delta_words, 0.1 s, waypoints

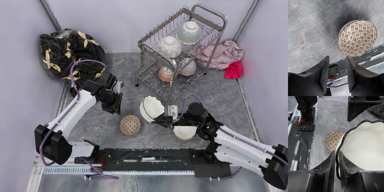R 24 740 291, -99 11 6, 4 -17 98, 6. L -171 807 372, 26 95 17, 93 -20 -30, 31. Camera 954, -3 87 50, 100 3 0

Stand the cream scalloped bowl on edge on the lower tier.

R right 40 near 20 tipnear 16 cw 12 tipleft 4 close 6 L right 2 down 14 near 2 tipnear 1 cw 2 tipright 4 open 1
